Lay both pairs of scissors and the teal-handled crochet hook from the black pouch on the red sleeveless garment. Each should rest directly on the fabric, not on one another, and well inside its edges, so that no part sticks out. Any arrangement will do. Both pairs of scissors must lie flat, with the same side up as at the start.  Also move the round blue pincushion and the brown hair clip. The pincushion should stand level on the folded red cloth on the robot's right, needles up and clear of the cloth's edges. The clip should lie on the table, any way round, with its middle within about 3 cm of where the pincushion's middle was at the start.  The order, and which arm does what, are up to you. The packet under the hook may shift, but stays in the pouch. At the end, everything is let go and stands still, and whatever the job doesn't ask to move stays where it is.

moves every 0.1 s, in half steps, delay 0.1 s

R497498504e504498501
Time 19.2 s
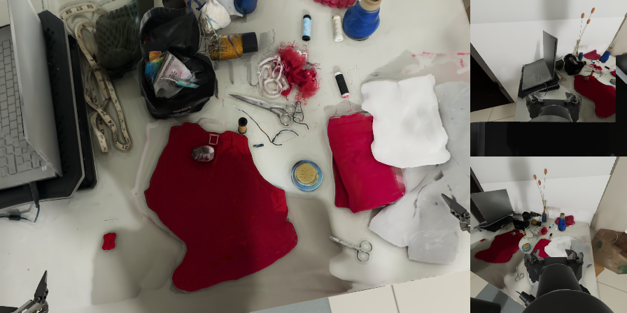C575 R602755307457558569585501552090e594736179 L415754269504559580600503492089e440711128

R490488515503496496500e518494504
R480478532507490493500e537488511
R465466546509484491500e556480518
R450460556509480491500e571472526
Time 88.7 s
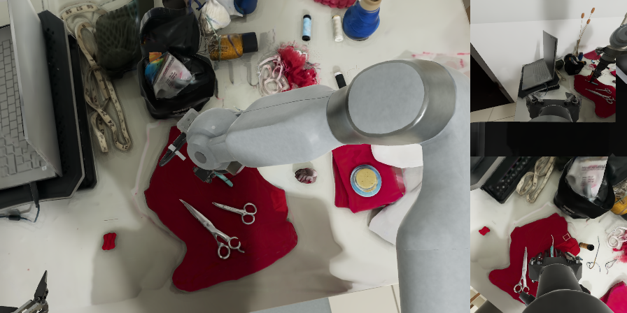C575 R491799322496600508563496578023e557654307 L415754269504559580600503492089e440711128

R509434495503500505540e542454492
R518416488505502509540
R530412486509500511540
R534418485511500512535
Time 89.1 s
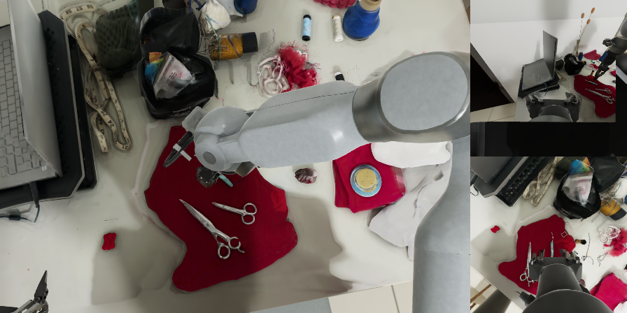C575 R494786319493599510563497578060e565645305 L415754269504559580600503492089e440711128

R537432481509500511524
R535442483509500511512e557442467
R537446483507502509500e553444465
R539446483507500507500
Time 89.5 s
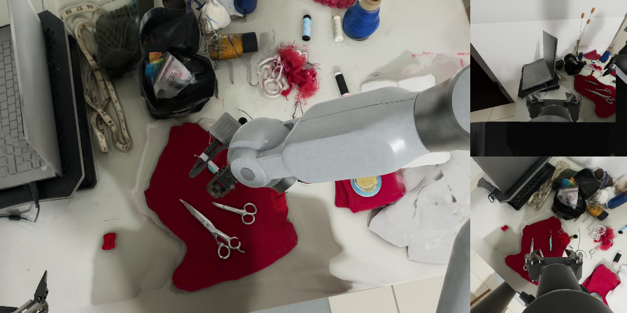C575 R501773315485598516563497577088e579634299 L415754269504559580600503492089e440711128

R537448483507500509500
R539450481507500507500
R524470489503502505500
R506488499
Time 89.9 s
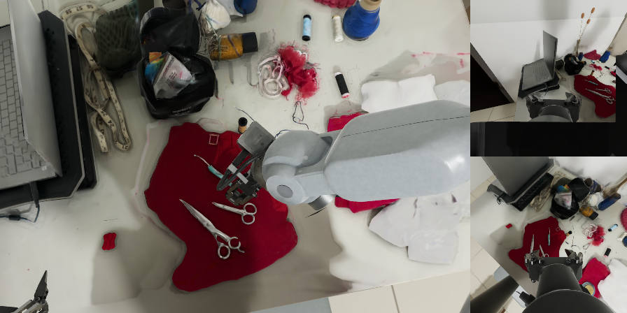C575 R508764312480596520563497577088e591627293 L415754269504559580600503492089e440711128

Re496492497
hold
hold
hold
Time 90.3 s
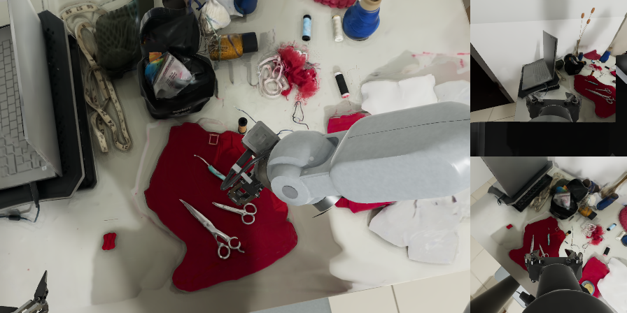C575 R508763312480596520564497577088e592626292 L415754269504559580600503492089e440711128

hold
hold
hold
hold
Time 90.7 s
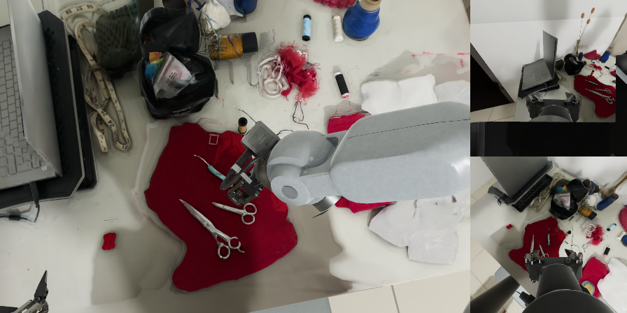C575 R508763312480596520564497577088e592626292 L415754269504559580600503492089e440711128

hold
hold
hold
hold
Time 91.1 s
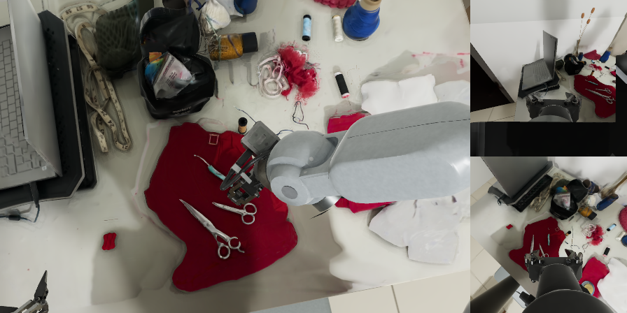C575 R508763312480596520564497577088e592626292 L415754269504559580600503492089e440711128

hold
hold
hold
hold
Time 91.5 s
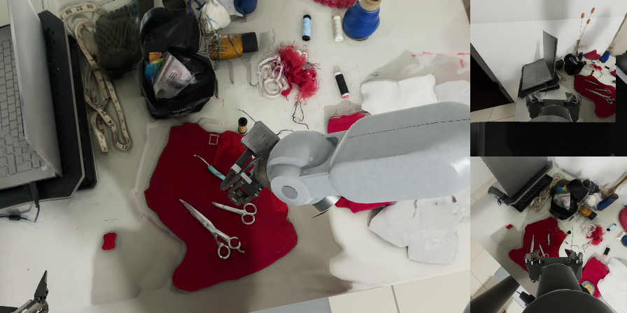C575 R508763312480596520564497577088e592626292 L415754269504559580600503492089e440711128

done
